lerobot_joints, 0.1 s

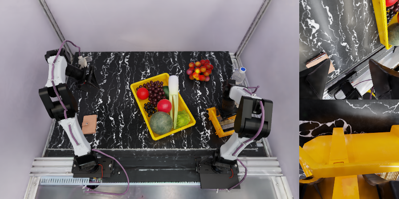R joints -11 99 57 -48 16 63, 262 -373 20, -5 -27 -96, -96 -25 12, 34. L joints 16 121 113 -87 36 23, 367 323 160, 10 -58 -81, -11 -81 57, 71. Camera -172 14 963, 50 1 -86, 0 -100 -1
{"right_j1.pos": -10.9, "right_j2.pos": 99.4, "right_j3.pos": 57.0, "right_j4.pos": -47.6, "right_j5.pos": 16.2, "right_j6.pos": 63.4, "right_grip.pos": 38, "left_j1.pos": 16.0, "left_j2.pos": 121.3, "left_j3.pos": 113.3, "left_j4.pos": -87.1, "left_j5.pos": 36.2, "left_j6.pos": 22.6, "left_grip.pos": 81}

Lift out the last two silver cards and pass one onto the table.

{"right_j1.pos": -11.5, "right_j2.pos": 98.9, "right_j3.pos": 56.5, "right_j4.pos": -48.9, "right_j5.pos": 16.5, "right_j6.pos": 62.9, "right_grip.pos": 38, "left_j1.pos": 16.0, "left_j2.pos": 121.3, "left_j3.pos": 113.3, "left_j4.pos": -87.1, "left_j5.pos": 36.2, "left_j6.pos": 22.6, "left_grip.pos": 82}
